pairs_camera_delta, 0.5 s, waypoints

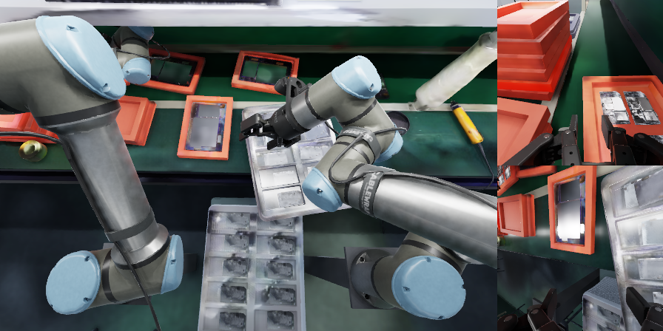R 15 -62 639, -57 28 77, 82 21 53, 88. L -565 -327 865, -81 27 52, -8 -93 35, 35. Camera 751, 0 -34 -94

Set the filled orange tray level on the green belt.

R: position x=+0 y=+0 z=+0 grip=-1 | L: position x=+24 y=-9 z=-23 rotation rx=+0.2 ry=-0.1 rz=+0.0 grip=-1
